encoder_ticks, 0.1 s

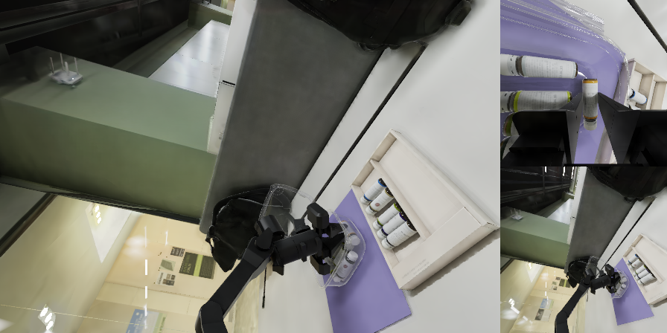R joints 11 156 126 -41 21 -15, 580 51 32, 38 -29 -88, 30 -86 41, 20. Camera 195 -382 390, 78 61 -13, 5 -28 -96
2176,3819,3481,1586,2288,1880,20

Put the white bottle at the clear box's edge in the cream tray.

2181,3778,3481,1555,2291,1886,13
